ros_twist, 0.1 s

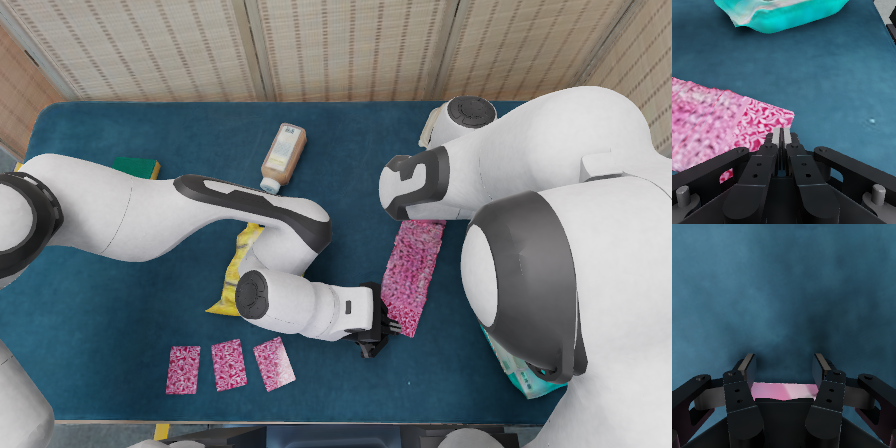R 508 -238 16, 0 0 -100, -37 -93 0, 51. L 251 -132 23, -6 -67 -74, -100 8 1, 1. Camera 126 -38 882, 37 0 -93, -4 -100 -2

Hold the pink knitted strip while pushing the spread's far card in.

right_twist: {linear: {x: -0.035, y: 0.018, z: 0.003}, angular: {x: 0.00, y: 0.00, z: 0.00}}
right_gripper: {position: 0.051}
left_twist: {linear: {x: 0.000, y: 0.000, z: 0.000}, angular: {x: 0.00, y: 0.00, z: 0.00}}
left_gripper: {position: 0.000}
